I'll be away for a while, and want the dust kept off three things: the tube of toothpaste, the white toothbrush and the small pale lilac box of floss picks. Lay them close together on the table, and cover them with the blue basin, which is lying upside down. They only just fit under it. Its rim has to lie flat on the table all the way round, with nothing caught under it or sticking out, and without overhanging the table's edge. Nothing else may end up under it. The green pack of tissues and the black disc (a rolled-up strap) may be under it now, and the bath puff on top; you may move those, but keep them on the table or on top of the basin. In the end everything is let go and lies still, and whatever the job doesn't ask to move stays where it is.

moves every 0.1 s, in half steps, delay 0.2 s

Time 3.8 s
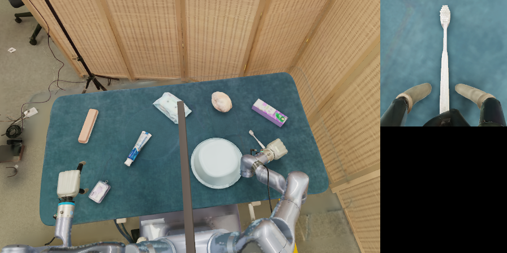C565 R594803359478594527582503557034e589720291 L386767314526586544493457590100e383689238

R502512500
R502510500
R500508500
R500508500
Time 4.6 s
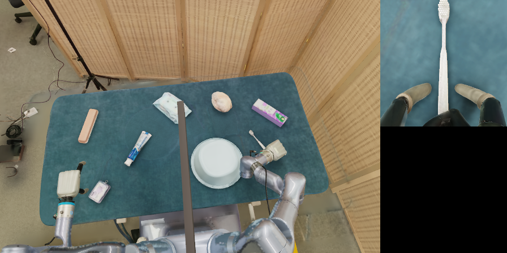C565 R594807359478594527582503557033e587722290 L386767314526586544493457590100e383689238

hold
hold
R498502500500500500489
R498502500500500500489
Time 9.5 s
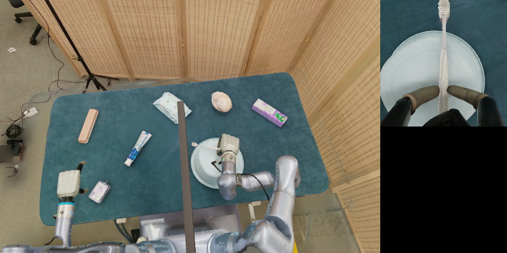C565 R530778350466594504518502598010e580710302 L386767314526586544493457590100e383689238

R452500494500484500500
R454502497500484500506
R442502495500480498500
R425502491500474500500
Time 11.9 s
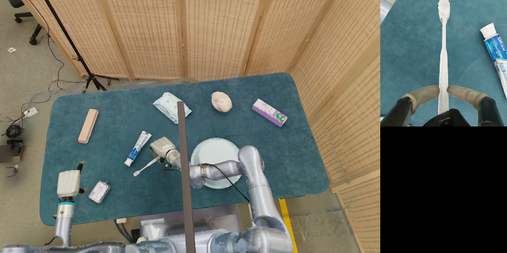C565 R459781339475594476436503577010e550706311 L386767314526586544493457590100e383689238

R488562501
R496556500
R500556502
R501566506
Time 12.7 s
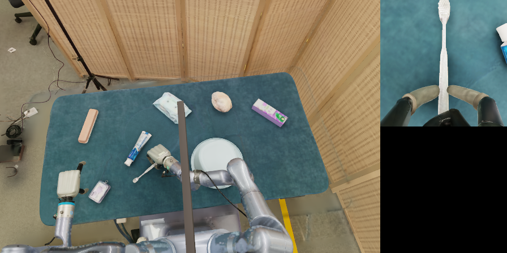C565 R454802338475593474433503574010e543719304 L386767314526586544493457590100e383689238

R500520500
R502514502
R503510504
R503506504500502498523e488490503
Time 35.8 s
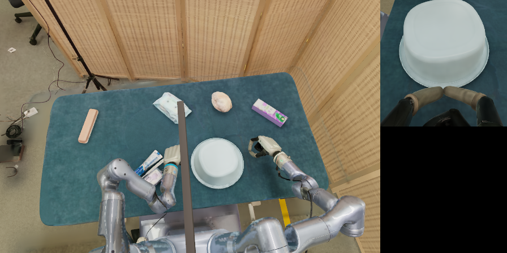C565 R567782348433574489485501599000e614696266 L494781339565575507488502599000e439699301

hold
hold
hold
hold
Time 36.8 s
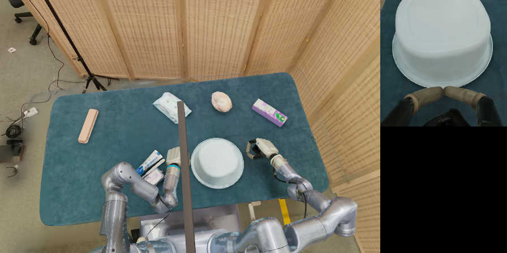C565 R566791348433574490486500599000e612704266 L497790340566575507489500599000e442705300

R470538498 L526538503
R466530494 L532532498
R470514496 L530518500
R476504497 L524506501
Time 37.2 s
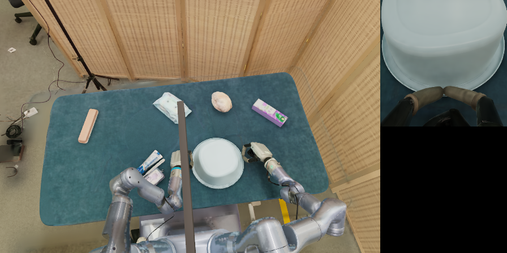C565 R561800347434574490486500599000e609712267 L501798340565575507489501599000e447712297

R473500491 L521502496
R475496491 L519500496
R473496489 L521500494
R467496488 L523500493
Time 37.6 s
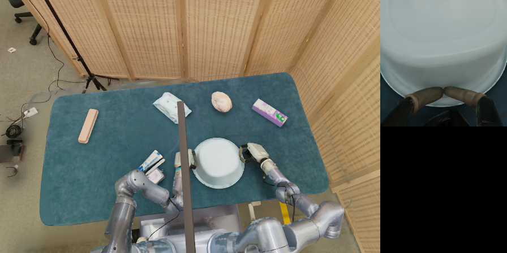C565 R559801347435575491487500599000e608716265 L505800340565576507489500599000e451714296

R461496485497498506500 L527498491
R459494485497496506500 L530498487498504496500
R456494485497496508500e498504500 L534498488497504494500
R453490486497494508500 L534492486497504494500
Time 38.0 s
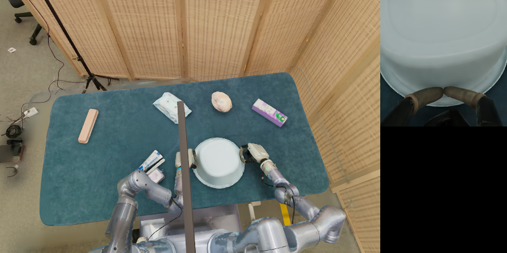C565 R559801347436576492488500599000e608717262 L505800341564577509487500599000e452714296

R452484484497494508500 L536488484497506494500
R451472486499494508500 L536478486499508492500
R451462488501496510500 L538468488501508492500e513476510
R451450490501494510500 L538454488501508492500e512468514
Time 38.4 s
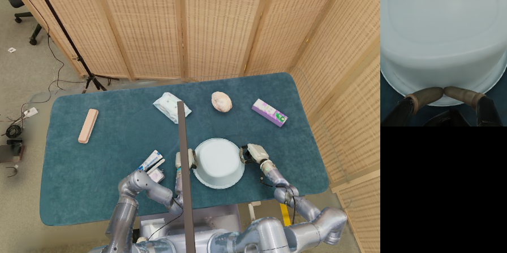C565 R559800346437577492489501599000e609716260 L505799341563577509486500599000e453713297

R451442490499494510500 L538448484499508492500
R451436490499494510500 L538444486499508492500
R451436488496496514500 L538444488499508492500
R449460486497494512500 L538464488499508492500
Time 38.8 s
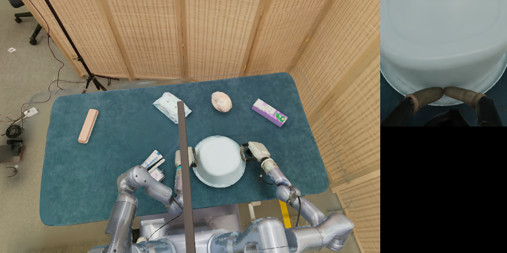C565 R559792346438579494489499599000e610714257 L505791341563577510486499599000e453708299

R449482486497492512500 L536482488499508492500
R450492482497490510500 L536492486499508492500
R452494482497492510500 L538492488499508492500
R452496480495492509500 L538492486499508492500
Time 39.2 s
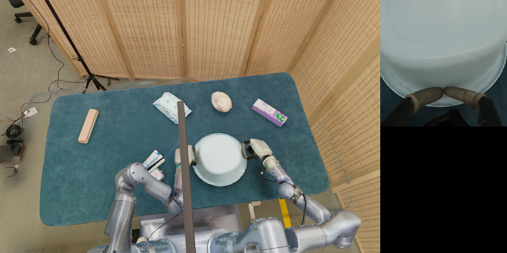C565 R559786347437577495490499599000e613708258 L505786341563577510486499599000e452704300

R452496480497492510500 L538492486499508492500
R452494482497492508500 L538492488499508492500
R452496482497492510500 L538492488499508492500
R452492484497492510500 L538492488499508492500
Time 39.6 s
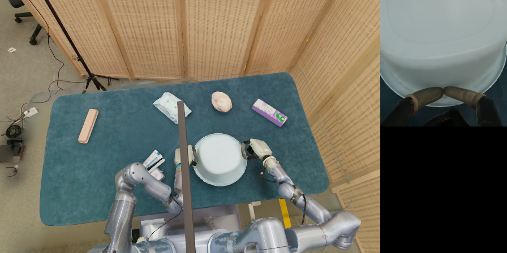C565 R559787347437577495490499600000e613709258 L505786341563577510486499599000e452704300

R454496482495490507500 L540492489499508492500
R454496482495490507500 L540490489499508492500
R454492484497492508500 L540492487499508492500
R454494484497492510500 L540492487499508490500
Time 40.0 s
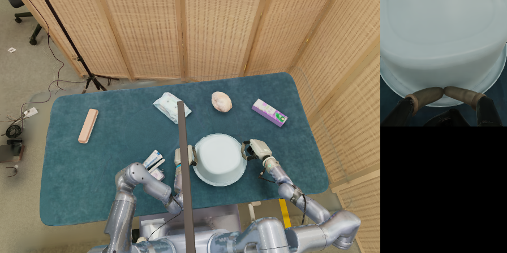C565 R559787347437577495490499600000e613709258 L505787341563577510485499599000e452704300

R452492484497490510500 L538492488499508490500
R452496482497490508500 L538490488499508492500
R454498480495492507500 L540490489501510492500
R456498481495492509500 L540490489501510492500
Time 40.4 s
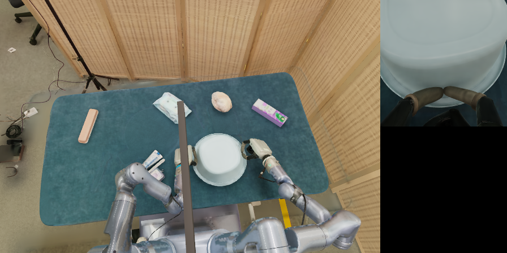C565 R559786347437577495490498599000e613709258 L505787341563577510485500599000e452704300

R454492484497492510500 L540490489499508492500
R454496482497492508500 L540490487499508492500
R454496482497492508500 L540492489499508492500
R454492484497492510500 L538492488499508492500
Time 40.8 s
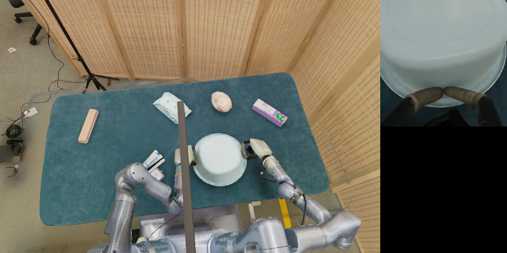C565 R559786347437577495490499599000e613709258 L505786341563577510485499599000e452704300

R452492484497492510500 L538492488499508492500
R452494482497492508500 L538492488499508492500
R454494482497490508500 L538492488499508492500
R451490486497490510500 L538492488499508492500
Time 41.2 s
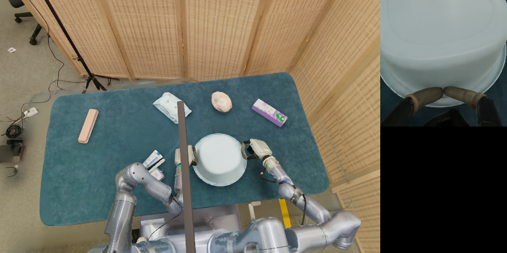C565 R559787347437577495490499600000e613709258 L505786341563577510485499599000e453704300

R454496482495492509500 L538492488499508492500
R454500480495492509500 L538492488499508490500
R454498482497492508500 L538492488499508490500
R456496483497492508500 L540490489499510492500
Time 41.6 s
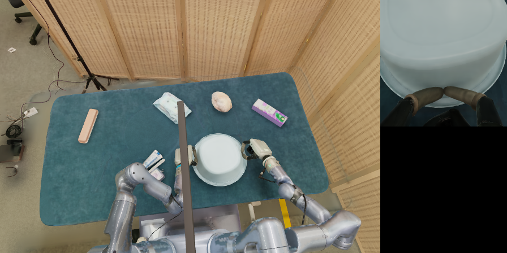C565 R559786347436577495490499599000e613708258 L505787341563577510485499599000e452704300

R456496483495492507500 L540490487499510492500
R454494484497492508500 L540492487499508492500
R454492484497492510500 L538492488499508492500
R454490484497492510500 L538492488499508492500
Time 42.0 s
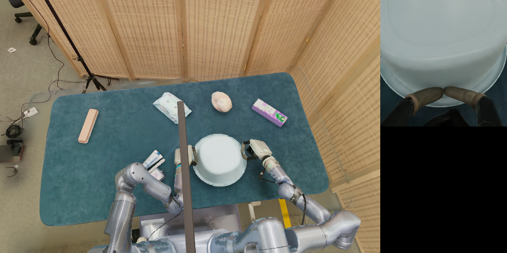C565 R559787346437577494490499600000e613708258 L505786341563577510485499599000e452704300

R454494482497492510500 L538492488499508492500
R454494482497490508500 L536492488499508492500
R454496482497492508500 L536492488499508492500
R454496482495492509500 L538492488499508492500
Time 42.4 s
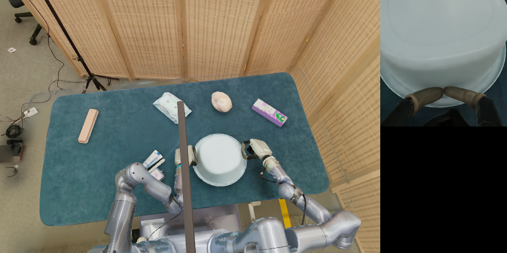C565 R559786347437577495490498599000e613708258 L505786341563577510485499599000e452704300

R452494484497492510500 L535492490501508492500
R454494484497490508500 L535492490501508492500
R454496482497492508500 L537492490499508492500
R454496482495492509500 L537490490499508492500
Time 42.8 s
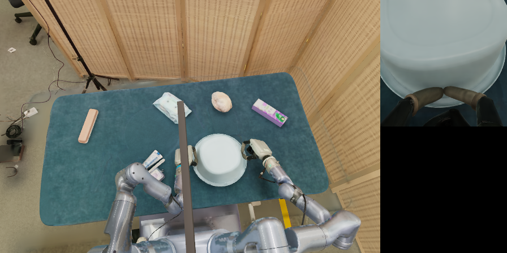C565 R559786347437577495490499599000e613709258 L505787340563577510485499599000e452704300

R454494484497492510500 L537490490499508492500
R454492484497490508500 L537490490501508492500
R456496483495492507500 L538490488499508492500
R456496483495492507500 L537490490499508492500
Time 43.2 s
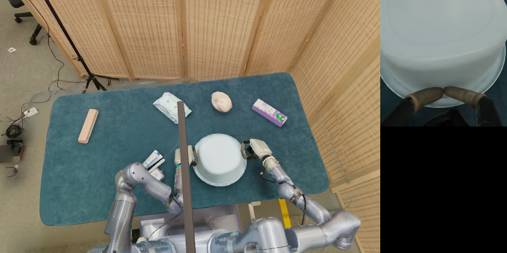C565 R559786347437577495490498599000e613709258 L505787341563577510485499599000e452704300

R454494484497492508500 L537490490499508492500
R454492484497492508500 L537490490499508492500
R454492484497492510500 L537490490501508492500
R454490484499490510500e496510498 L535492490501508492500
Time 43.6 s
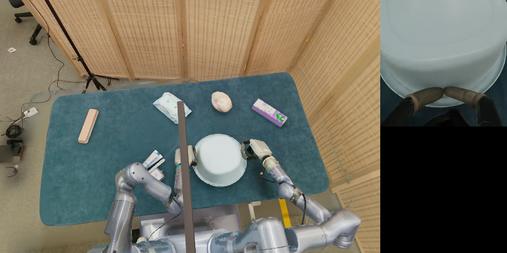C565 R559787346437577494490499600000e613708258 L505787340563577509486500599000e452704300

R454494482497490508500 L536492488499508492500
R456500481495492507500 L540492489499508490500
R456496485497492508500e496508500 L540492489499508490500
R456494485497492508500 L538492488499508492500
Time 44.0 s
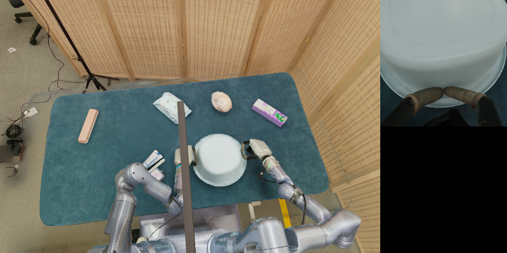C565 R558787346437577494490499599000e613708258 L505786341563577510485499599000e452704300

R456496483497492510500 L538492488499508492500
R456494483497492510500 L540492489499508492500
R456496483495492507500 L540492489499508492500
R456498483495492507500 L538492488499508492500
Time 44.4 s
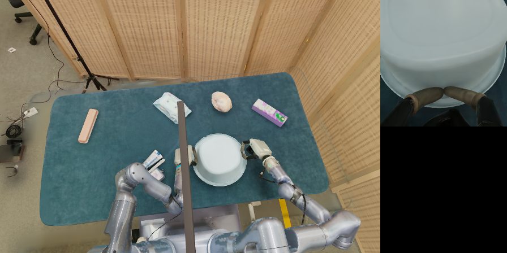C565 R558786347436577495490498599000e613709258 L505786341563577510485499599000e452704300

R456494485497492508500 L538492488499508492500
R454492484497492510500 L538492488499508492500
R454492484497492510500 L538492488499508492500
R456494485497492508500 L536492488499508492500
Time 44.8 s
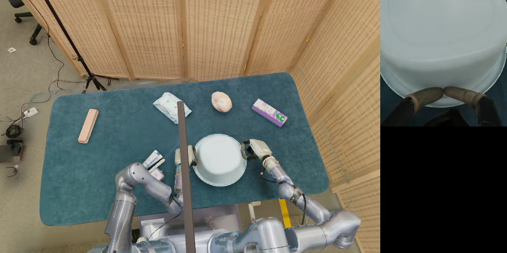C565 R559787346437577494490499599000e613708258 L505786341563577510485499599000e453704300

R456496483497492508500 L536492488499508492500
R454494482497492510500 L538492488499508492500
R434494482497494510500 L516492488499508492500
R414496480497492510500 L496492485499508492500
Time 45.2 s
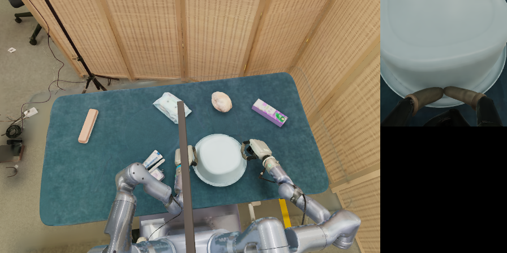C565 R559786347437577494489499599000e613708259 L505786341563577510485499599000e452704300

R392490479497492512500 L471492487501508492500
R382490478497492510500 L463492486501508494500
R392490477495492511500 L473492487501508494500
R394490475495492511500 L475492487501506494500
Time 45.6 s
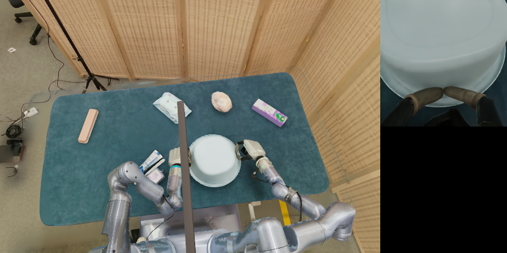C565 R550787346437578495490498599000e611708265 L497787339564576509486500599000e446703301

R386490474497492510500 L467492486499506494500
R392490473497492512500 L471492488499506494500
R392490473497490512500 L473492489501508492500e449494490
R388490473497490510500 L467494486501508492500
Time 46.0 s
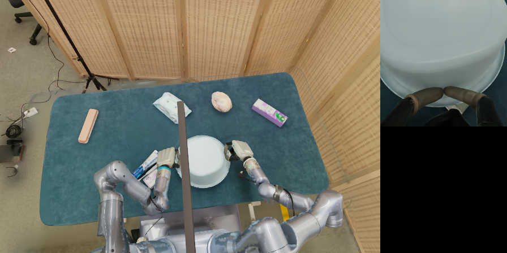C565 R537788345437578495491499600000e607710273 L484787338563577510485500599000e436701300

R393486471497490512500 L473496487499506494500
R395488471497492512500 L475494487499508494500
R389488471497492510500 L469494486499508492500
R393486469497490512500e456526535 L473496487501506494500
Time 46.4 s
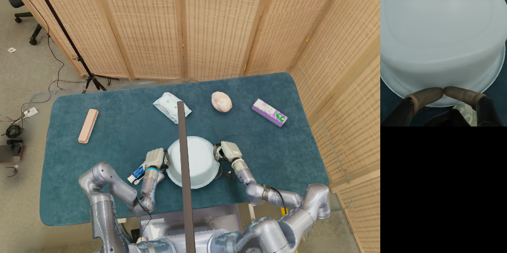C565 R525788345437578495491499600000e601716280 L472787337564577510486499599000e426699298

R395486469497490512500 L475494487501508494500
R391488471497490510500 L469494486499508492500
R399488470497490510500 L477494487499508494500
R401488472497490510500 L479494487499508494500
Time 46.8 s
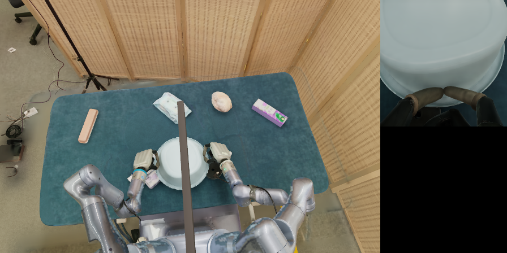C565 R512788343437577495491499600000e593721286 L459787336564577510485499599000e417696295

R394490473497490510500 L473494489501508492500
R401488472497490510500 L479496489501508494500
R401488472497490510500 L479494489501510494500
R395488471499492508500 L473494489499510492500e461482469
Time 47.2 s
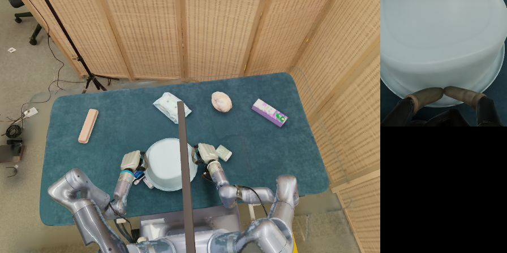C565 R499788342436577494490499600000e582727290 L446787334563577510485500599000e409692290

R401488468497490510500 L477496489499508494500
R403488470497490510500e435504522 L479496489501508494500
R403488472497490508500e428498526 L481496492501510494500
R403488466497488508500 L479498491498508496500
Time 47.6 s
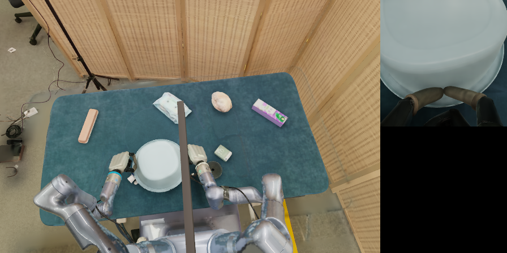C565 R487789341436577495491499600000e571731292 L434787333564576510485500599000e402688284

R429490469497490510500 L507496495501508494500
R437490470497490508500 L513496495501508494500
R435488472499490508500e455486519 L513496495501508494500
R433488470497490510500e455480523 L509498495501508494500
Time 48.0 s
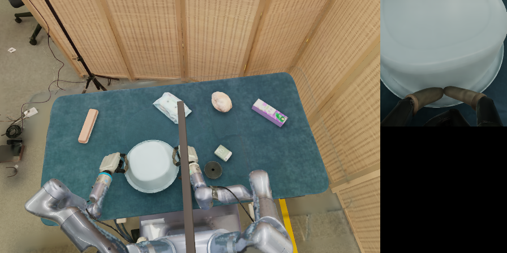C565 R478789341436577494491499600000e561731295 L425787332563577510485500599000e399686281

R441490471497488506500 L517498494499510492500
R445490473497490508500 L523496497501510494500
R447490471497490508500 L525496497501508494500
R449490470497490508500e470482515 L527496497501508494500
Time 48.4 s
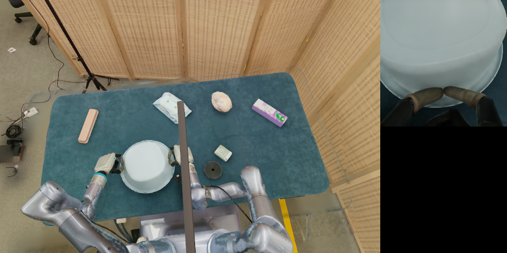C565 R473789340436577495491499600000e555728298 L420787331564577509485500599000e397686279

R451490470497490508500e468478518 L526496499501508494500
R451490472499488506500 L526496499501508492500
R453490472497488508500 L528496499501508492500
R457492471497490508500 L532498498501510494500
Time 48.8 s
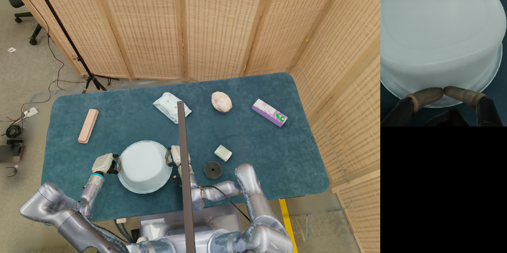C565 R470788340436576495491499600000e551726300 L417787331563577510485500599000e396685278

R461492471497490508500e485492504 L536498498501508494500
R463490471497490508500e487490507 L538496499501508494500
R465490474497488506500 L540496501501508492500
R465490474497488508500 L540496501501508492500
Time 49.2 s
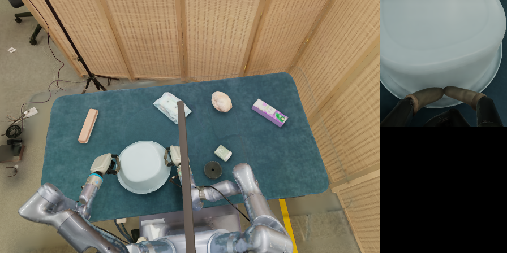C565 R469789340436576495491499600000e549725300 L416787331563577509486500599000e396685278

R465492472497490508500 L540496501501508492500
R463492471497490508500 L538496501501506492500
R463492471497490508500 L538496501501506492500
R463490471497490508500 L538496501501508494500
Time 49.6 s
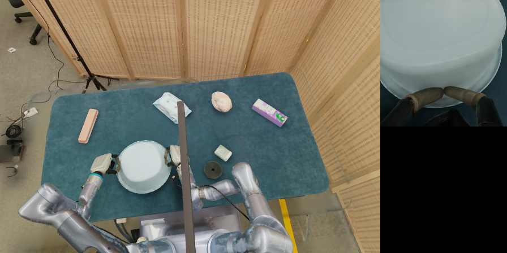C565 R469788340436577495491499600000e548724301 L416787331563577509486500599000e396685278

R463490471497490508500 L538496501501508494500
R465496472497490506500 L540502501501508492500
R467500474497490506500 L542510501501506490500
R469512474498488504500 L544522499503506490500
R467520472500488504500e478496501 L544528501503508488500
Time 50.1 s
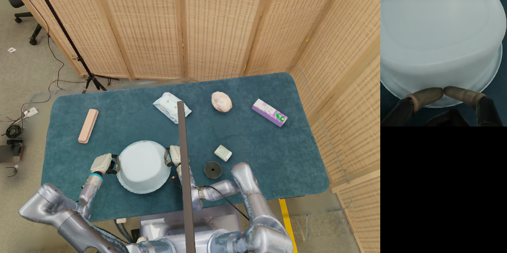C565 R469789340436577495491499600000e548725301 L416788331563577509486500599000e396686278

R467528470497490506500e474498499 L542532503503508490500
R465534470497490506500 L540534503503508492500
R465528470495490505500 L540526503501506492500
R466518468495488505500 L540516503501506492500
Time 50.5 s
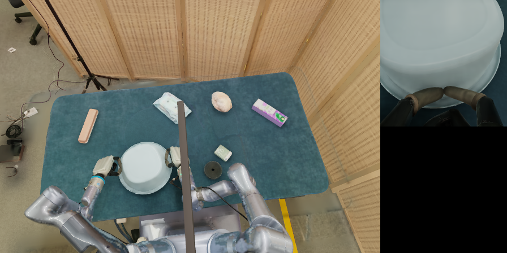C565 R469794341437577497491497600000e545724301 L416795331565576509486499599000e396693277

R465510470495488507500e482494502 L540510503501506492500
R466508468495490507500e479490504 L540506503501506492500
R473504477498490502500 L534502504503506494500
R478504481498494502500 L528500503503504494500
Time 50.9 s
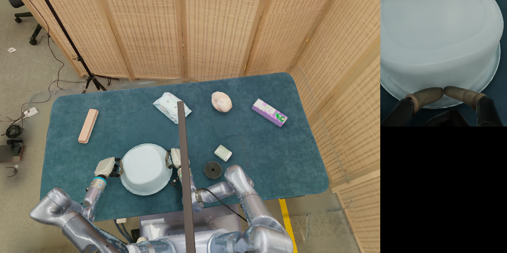C565 R469799340436577496491498600000e544725300 L416799330565576509486500599000e397697277

R484504484 L520500500500502496500
R489504489498496502500 L514502500
R495506491498498500500e485488504 L508502501500500498500
R502506496498500498500e485486506 L502504500
